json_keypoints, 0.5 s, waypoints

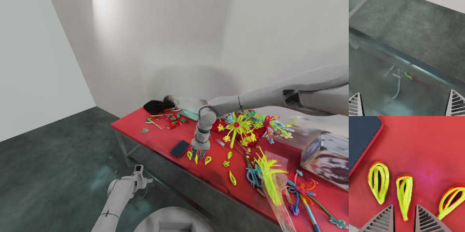R 478 -125 39, 0 -1 -100, -2 -100 1, 29. L 438 245 -195, 50 3 -87, 2 -100 -2, 119. Base. Camera 46 28 646, 83 1 -55, 3 -100 3
{"right": {"points": [477.8, -124.4, 158.9, 478.1, -100.8, 38.7, 477.2, -149.5, 39.0]}, "left": {"points": [377.8, 241.7, -91.0, 438.8, 175.5, -196.5, 436.5, 314.6, -193.3]}, "base": [0.0, 0.0, 0.000]}

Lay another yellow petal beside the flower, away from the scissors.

{"right": {"points": [480.0, -124.0, 157.7, 480.3, -99.6, 37.6, 479.4, -149.9, 37.9]}, "left": {"points": [377.8, 241.7, -91.1, 438.8, 175.5, -196.6, 436.5, 314.6, -193.4]}, "base": [-0.1, -0.1, -0.001]}
